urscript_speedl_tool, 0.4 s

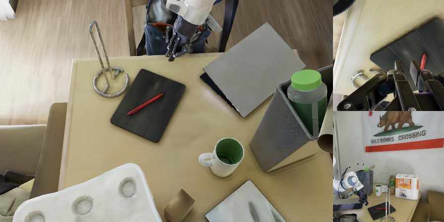R 12 858 660, -38 90 -23, 48 -2 -88, 19. Camera 974, 0 89 46, 100 0 0

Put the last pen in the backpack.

speedl(in_tool([-0.063, 0.062, 0.057, -0.03, -0.05, -0.04]), a=5)
rq_move(201)
